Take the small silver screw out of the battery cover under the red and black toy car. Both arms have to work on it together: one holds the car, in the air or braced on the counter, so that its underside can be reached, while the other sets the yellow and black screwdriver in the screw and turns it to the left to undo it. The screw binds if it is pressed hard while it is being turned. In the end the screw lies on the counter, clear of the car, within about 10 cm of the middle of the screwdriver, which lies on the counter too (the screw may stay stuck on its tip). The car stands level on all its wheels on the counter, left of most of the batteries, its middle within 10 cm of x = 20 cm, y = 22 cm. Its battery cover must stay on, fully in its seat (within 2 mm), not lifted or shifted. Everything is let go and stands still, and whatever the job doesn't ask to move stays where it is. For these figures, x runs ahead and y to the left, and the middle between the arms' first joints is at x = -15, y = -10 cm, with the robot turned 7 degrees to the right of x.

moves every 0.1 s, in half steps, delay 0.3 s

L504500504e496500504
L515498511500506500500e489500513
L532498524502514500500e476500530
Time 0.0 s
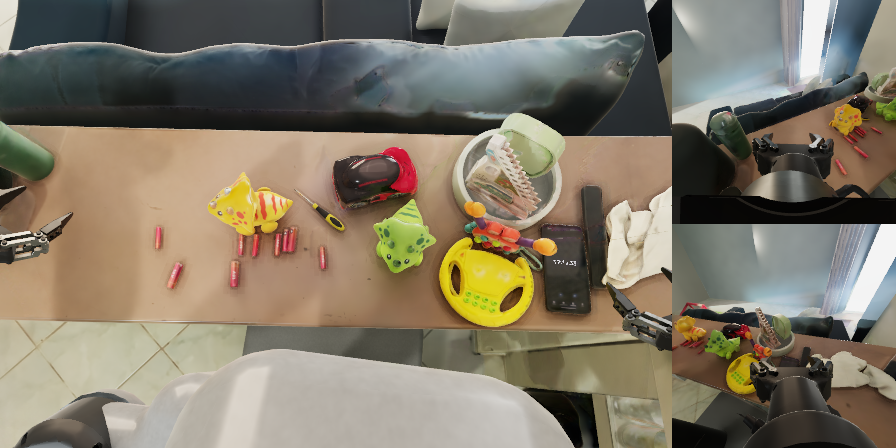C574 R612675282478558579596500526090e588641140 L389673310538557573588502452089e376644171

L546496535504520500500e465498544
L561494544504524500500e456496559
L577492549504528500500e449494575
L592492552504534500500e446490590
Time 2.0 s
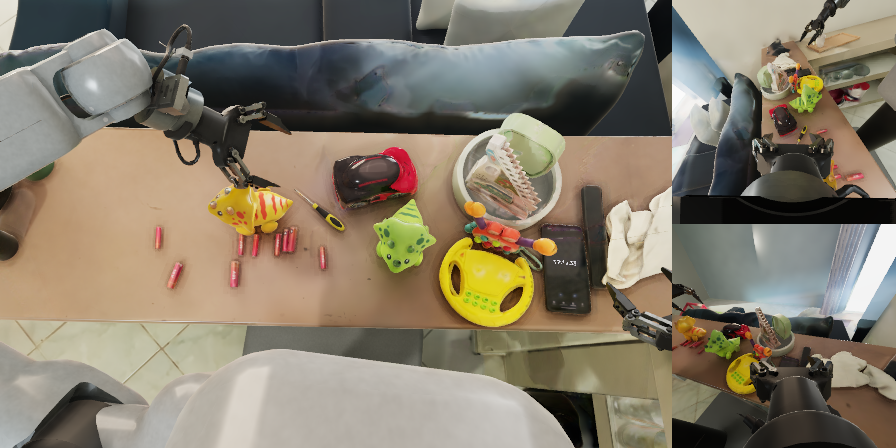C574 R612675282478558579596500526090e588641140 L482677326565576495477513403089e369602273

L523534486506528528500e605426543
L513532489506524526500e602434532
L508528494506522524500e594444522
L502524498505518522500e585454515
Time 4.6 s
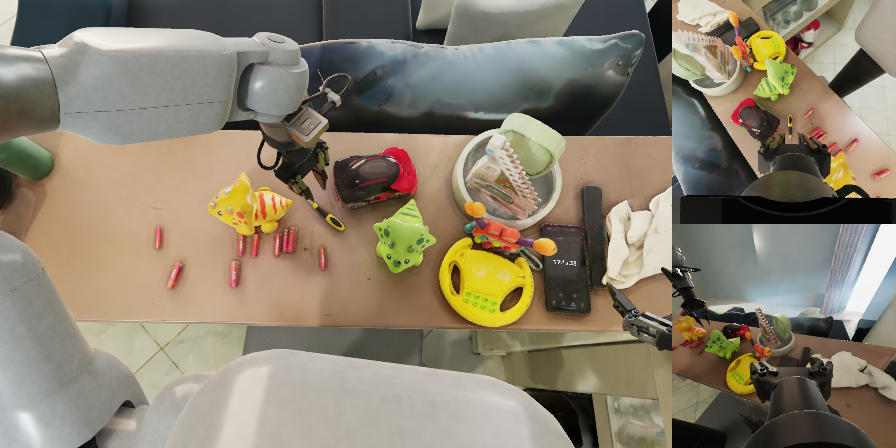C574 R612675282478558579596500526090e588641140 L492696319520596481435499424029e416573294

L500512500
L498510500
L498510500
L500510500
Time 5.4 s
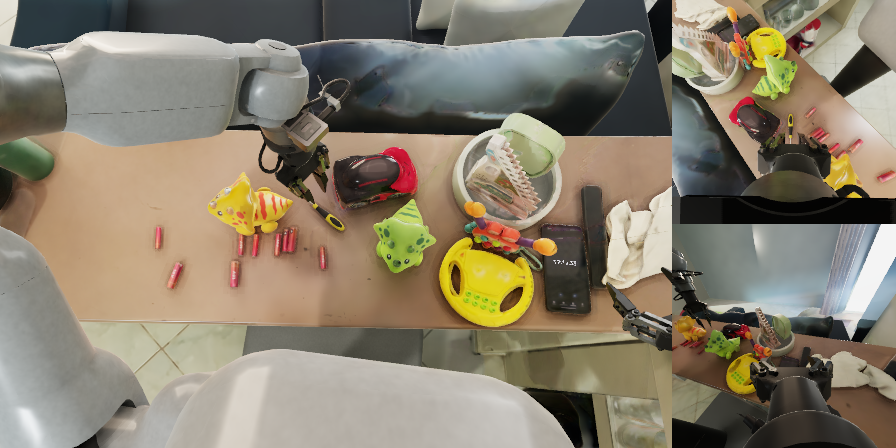C574 R612675282478558579596500526090e588641140 L492699320520596482435499424029e417575296

L500510500
L500512500e495514508
L498512502e495516508
L500510500
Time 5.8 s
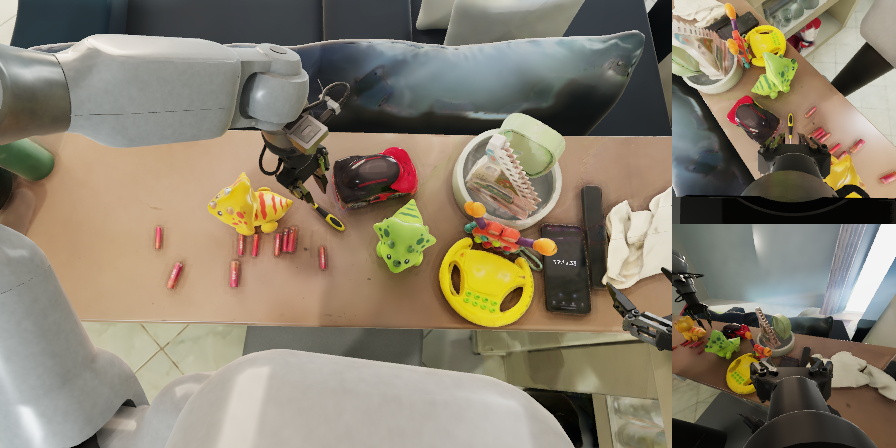C574 R612675282478558579596500526090e588641140 L492701320520596482435499424029e417576297

L502508502
L502508502
L500510502
L500510500
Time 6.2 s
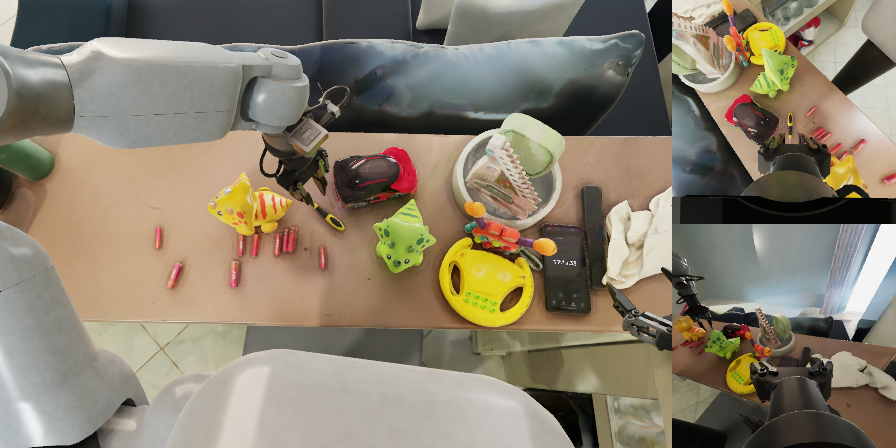C574 R612675282478558579596500526090e588641140 L492703320520596481435499424029e416578298

L500512500
L500510500500502500500
L500512500
L500510500
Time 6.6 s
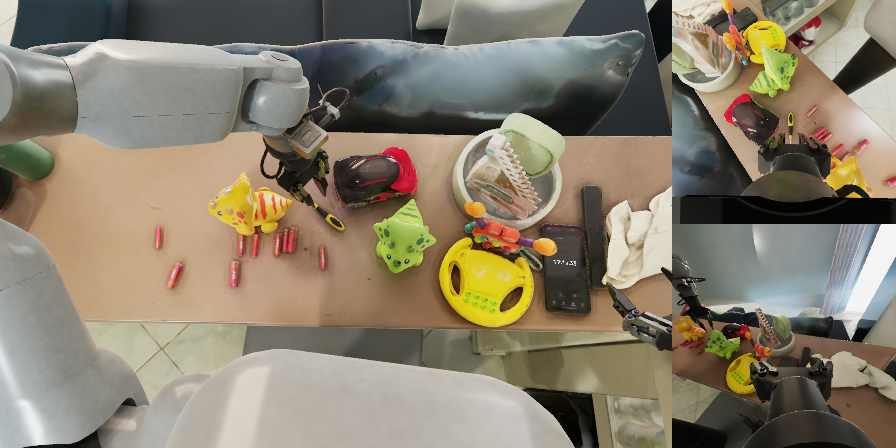C574 R612675282478558579596500526090e588641140 L492705320520596482435499424029e417579299

L500512500
L500510500
L500510498
L502510500
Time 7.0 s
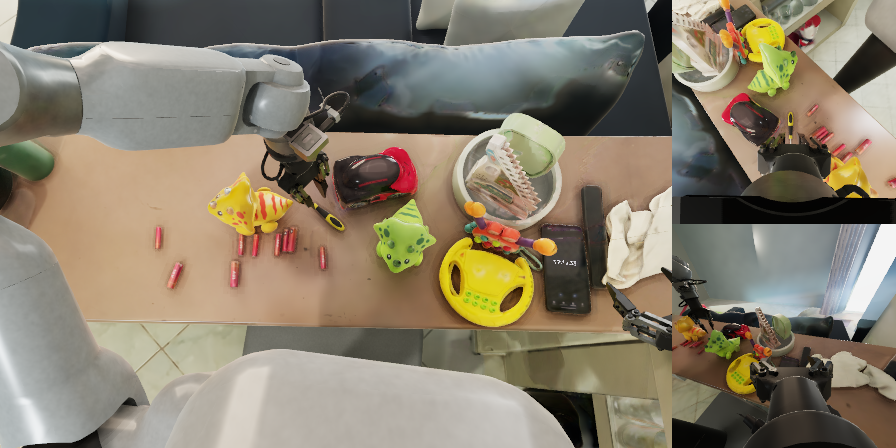C574 R612675282478558579596500526090e588641140 L492707320520596482434499425029e417580299

L502512498e497516508
L500512498e495516508
L502510498
L502508500
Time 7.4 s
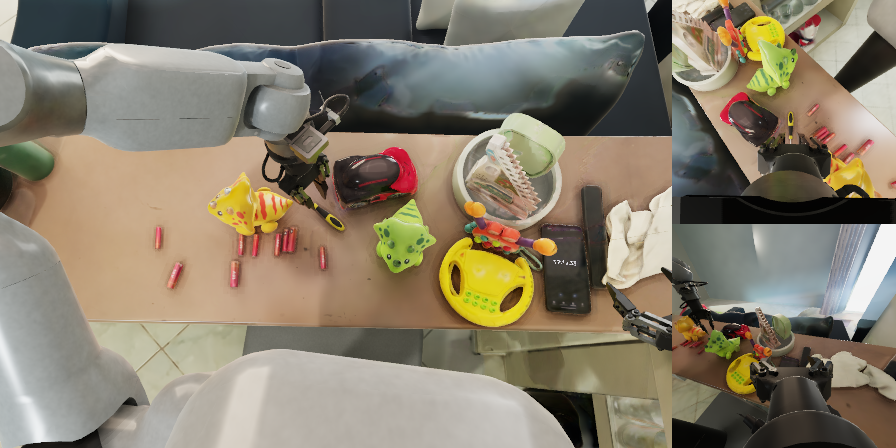C574 R612675282478558579596500526090e588641140 L492709320520596482434499425029e417581300

L502510500
L502510502
L502510500
L502510500
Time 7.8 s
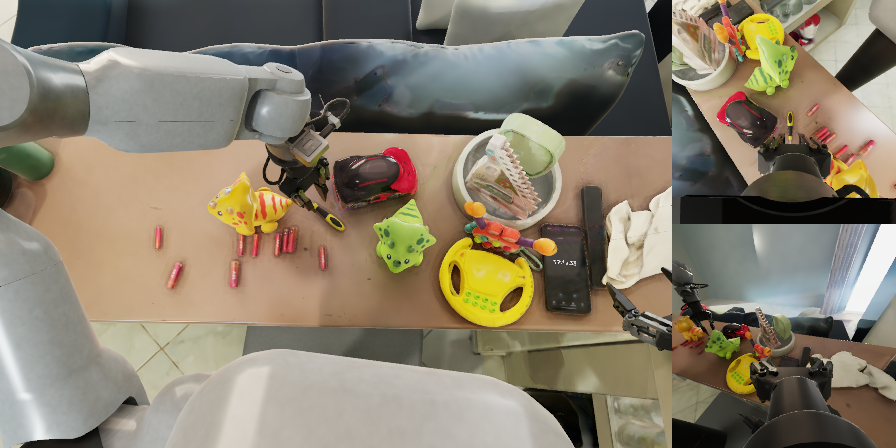C574 R612675282478558579596500526090e588641140 L492711319520596481434499425029e417583301

L500512500
L500512500
L500510498
L502510498
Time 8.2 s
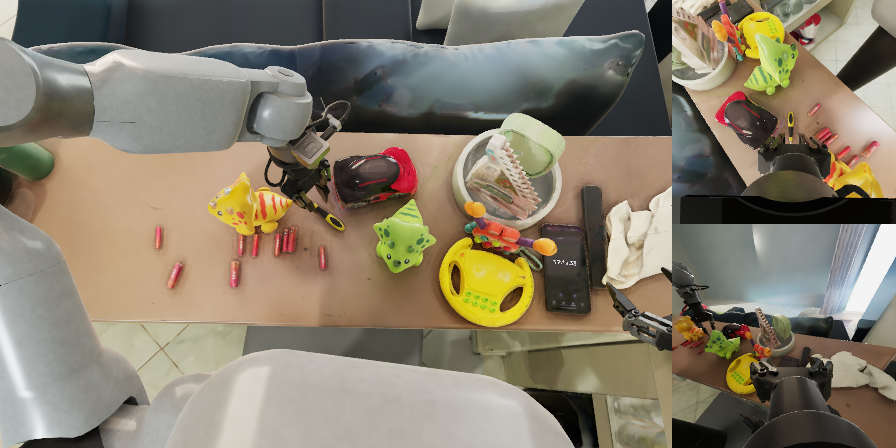C574 R612675282478558579596500526090e588641140 L493712319520596481434499425029e417584302

L502510498
L502512498
L502512498e496516506
L500510500e494516506
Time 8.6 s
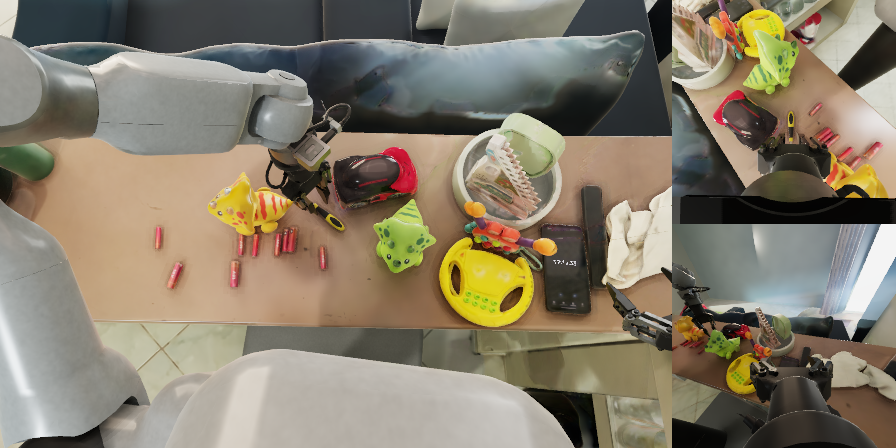C574 R612675282478558579596500526090e588641140 L493714319520596482434499425029e418585302

L502506498
L502504500
L502506500
L502506500
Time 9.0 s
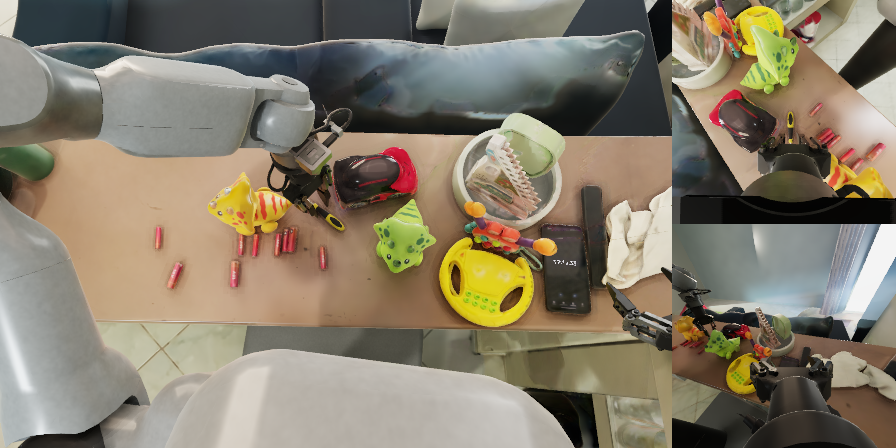C574 R612675282478558579596500526090e588641140 L493716318520596481434499425029e418587303

L502506500
L502504500
L502506500
L502506500
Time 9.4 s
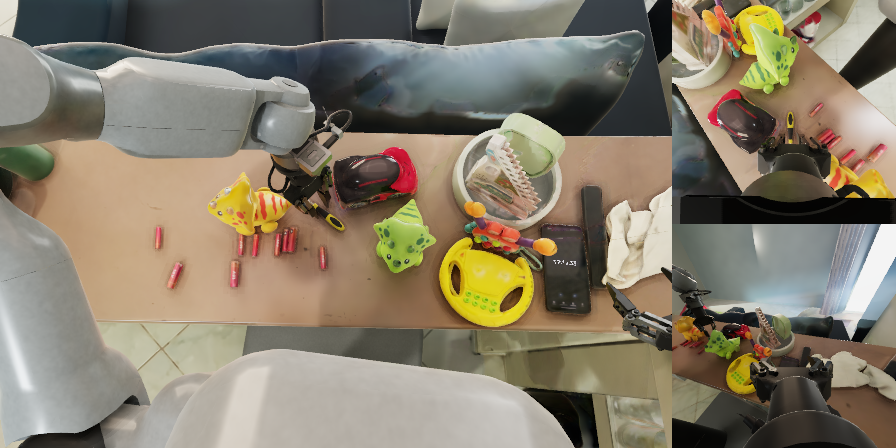C574 R612675282478558579596500526090e588641140 L493717318520596481434499425029e418588304

L502506500
L502506500
L502506500e494514504
L500506500e494514504
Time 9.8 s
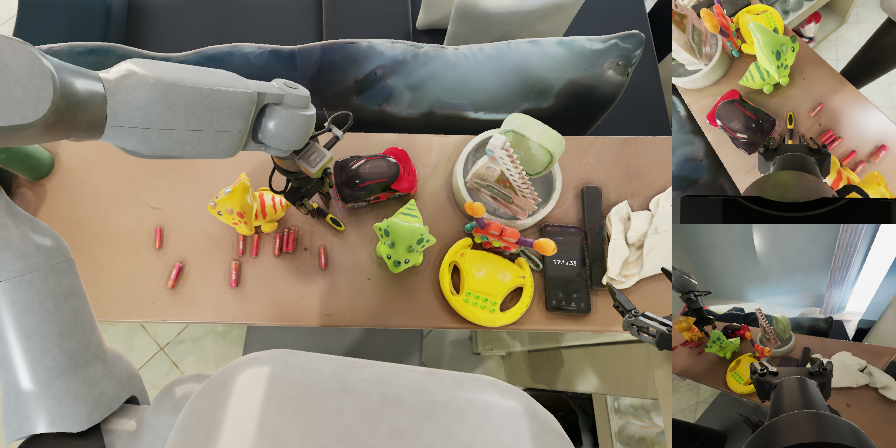C574 R612675282478558579596500526090e588641140 L493718318520596481434499425029e418588304

L500500500
hold
hold
hold
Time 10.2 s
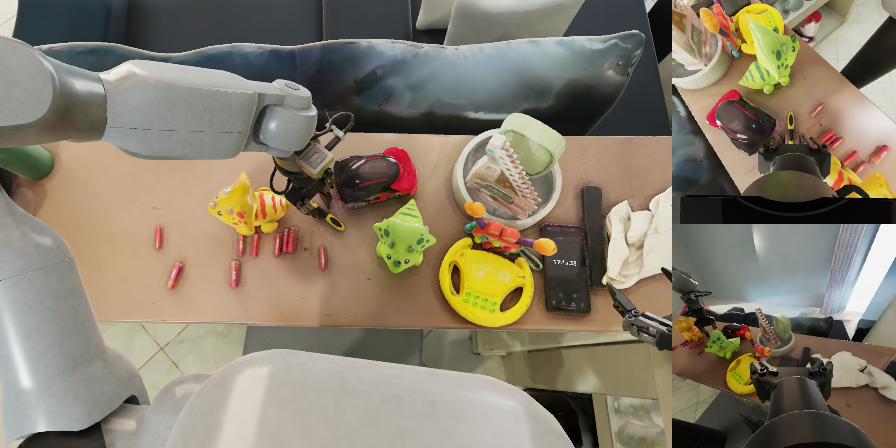C574 R612675282478558579596500526090e588641140 L494718318520596482434499425029e418589304

hold
L500498500
L500498500500500500471
L502498500500500500471
L502498502500500500482
L500498500500500500489
L500500500500500500489
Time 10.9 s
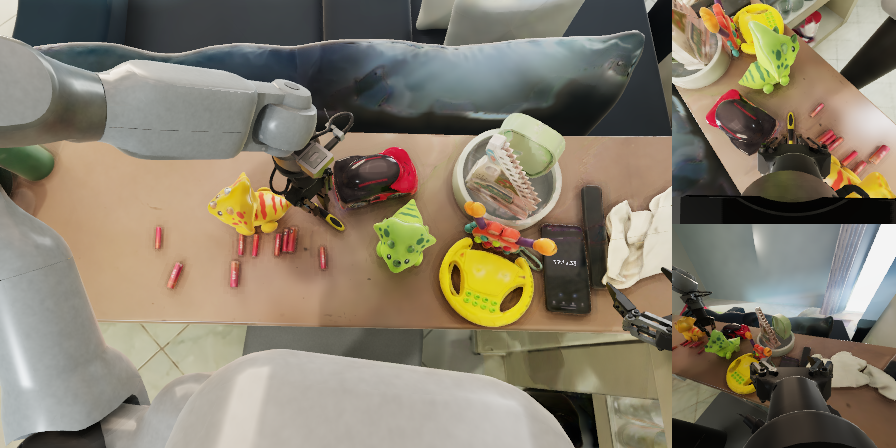C574 R612675282478558579596500526090e588641140 L494718318520596481434499425015e417589304

L500500500500500500489
L500484500
L500470500
L502446502
L500432500
L502422502
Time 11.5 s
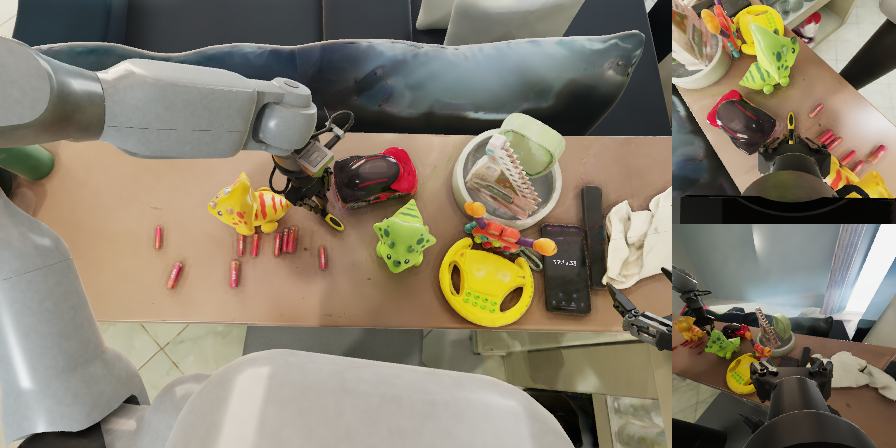C574 R612675282478558579596500526090e588641140 L494716318520596481434499425012e417588303

L500424502
L500454502
L500484502
hold
